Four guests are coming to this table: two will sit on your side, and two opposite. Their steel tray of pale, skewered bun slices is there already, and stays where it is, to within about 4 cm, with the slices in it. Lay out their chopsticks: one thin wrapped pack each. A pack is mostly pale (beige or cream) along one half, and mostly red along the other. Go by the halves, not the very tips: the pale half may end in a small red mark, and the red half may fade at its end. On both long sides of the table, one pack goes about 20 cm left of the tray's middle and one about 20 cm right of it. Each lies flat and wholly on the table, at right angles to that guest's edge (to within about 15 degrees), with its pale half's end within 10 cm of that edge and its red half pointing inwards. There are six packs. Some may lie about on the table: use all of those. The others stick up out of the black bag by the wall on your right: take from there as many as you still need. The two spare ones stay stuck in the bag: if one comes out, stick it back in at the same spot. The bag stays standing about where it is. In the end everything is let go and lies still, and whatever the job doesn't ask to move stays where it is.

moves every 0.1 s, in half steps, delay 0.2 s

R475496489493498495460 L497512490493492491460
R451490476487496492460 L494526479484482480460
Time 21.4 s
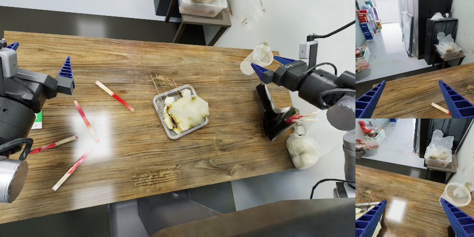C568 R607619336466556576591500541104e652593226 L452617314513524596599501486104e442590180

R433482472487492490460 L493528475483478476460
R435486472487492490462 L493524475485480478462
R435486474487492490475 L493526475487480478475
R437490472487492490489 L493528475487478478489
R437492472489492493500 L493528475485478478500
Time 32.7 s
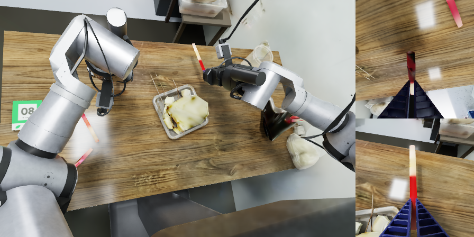C568 R573661341478578558593500536010e637583267 L489660320502598520401500512010e462597244

R564536506500516500490 L525538545510484497490
R564536506500516500490 L525538545513484495490
R558538503500514500490 L521540541513484495490
R554534502500512500490 L518538534510488497490
R538526501500510500490 L511526524506492499490
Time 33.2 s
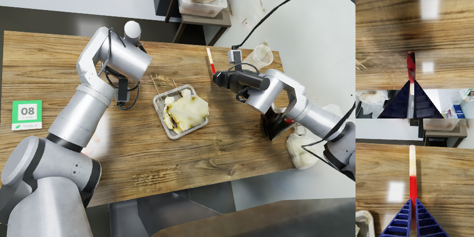C568 R590669344486578562598500521010e641586261 L496670333501595532400503495010e472599247

R528524501500508500490 L508522517504494498490
R520526500 L506522515504494498490
R516526498498504500490 L505522511504494498490
R513522495 L505518509
R503520494 L503516504e499492510
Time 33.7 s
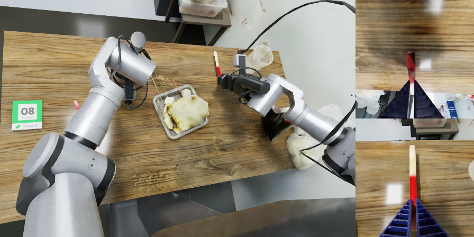C568 R598675345491577563599500514010e641588258 L499677339501593537401506488010e477600249

R502520496e491516491 L500512502e495490509
R498520496e491516491 L494512501
R500518496 L498512502
R500518496 L500512502
R498516496 L500510502
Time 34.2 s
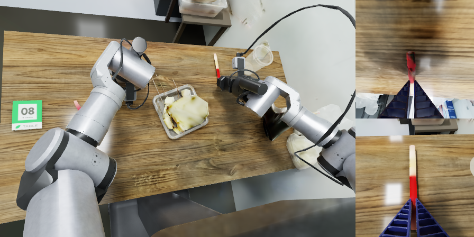C568 R599679345492577563599500513010e639590257 L499681340501592538401506487010e478599250

R498512496 L500504500
R498508496
R498506496
R497504496
R497504496
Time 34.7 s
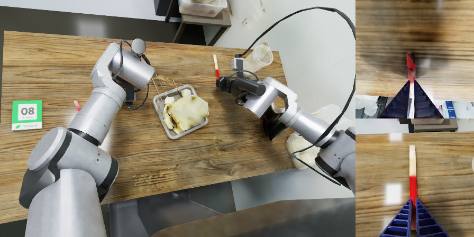C568 R600680345492577563599500513010e639591257 L499682340501592538401506487010e479599250

R498504496
hold
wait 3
R500500500500502500516 L502500500500500500516
R500500500500502500516 L502500500500500500516
R500500500500500500513 L500500500500500500513
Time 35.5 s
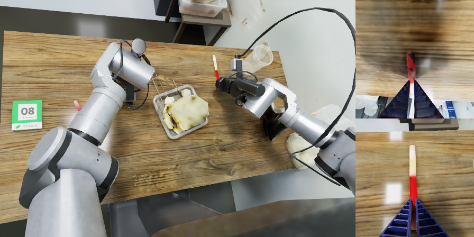C568 R599681344492578562599500513010e638592257 L499682340501593538401506487010e479599250

hold
hold
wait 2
R501476492500502500509 L497476492500500500508
R500454482500502502508 L496450483500500500508
R487450472495510505505 L488454468498506500505
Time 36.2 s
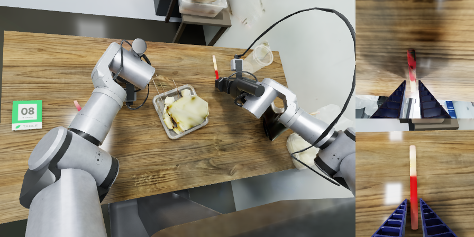C568 R599680344492578562599500513027e639592257 L500681340501593538401506487027e478599250

R476460465491516509500 L482470451496512502500
R464464461490518513500 L475486441496512503500
R469468460491522511500 L479488441496514502500
R463472459489522511500 L477494439494514501500
R459472459488522513500 L473494440494512503500
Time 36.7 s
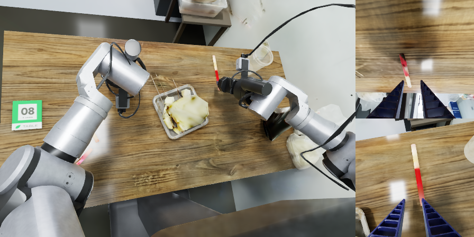C568 R595670335495581558600507499033e643589255 L495673328502594534400504495033e467602242

R460472461488524513500 L475494441494512503500
R459472459488524513500 L475496441496514503500
R459472459490522513500 L473498440496514503500
R458472461490522513500e478522495 L473500438494514501500
R459476457488522513500e474524495 L475500439494512501500e473500452
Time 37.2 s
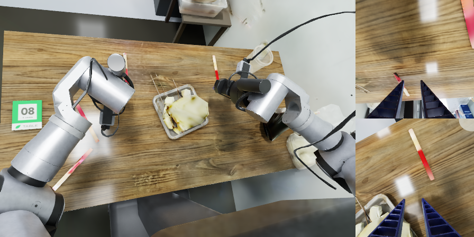C568 R587664324499587549596515476033e640592255 L488672313503596529400501507033e456602231

R459476457488524513500 L473500438494512503500e475500453
R461478457488524513500 L473500438494512503500
R459478459488522513500 L473500440496512503500
R459478459488522513500 L473500438494514501500
R457480459490524513500 L475500439494514501500
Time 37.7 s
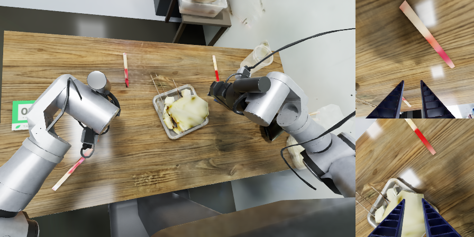C568 R577658312499592539586521453033e634597255 L482672296503597523402499519033e448600220

R459482459490524513500 L473498442496512503500
R459484457488522513500e483502510 L475498439494512503500
R459484455489522511500e486498514 L473496440494512503500
R461484457491522509500 L473496440494514501500e479480453
R457486455489522511500 L475498439494514501500e482480451
